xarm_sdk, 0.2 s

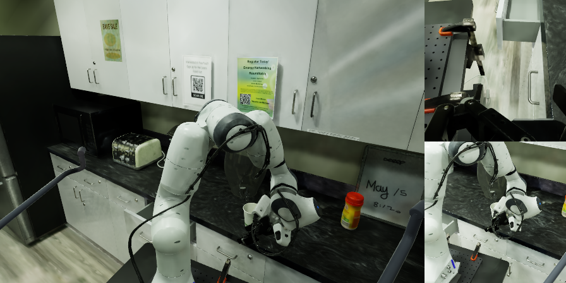R 302 -133 79, -2 78 -63, 100 -3 -6, 88. Camera -542 -394 841, 84 40 -36, 43 -90 0
arm.set_servo_cartesian([301.7, -133.3, 79.2, -174.2, -50.9, 83.8])
arm.set_gripper_position(845)

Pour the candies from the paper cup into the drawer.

arm.set_servo_cartesian([339.5, -172.2, 72.3, -179.6, -57.2, 76.2])
arm.set_gripper_position(850)
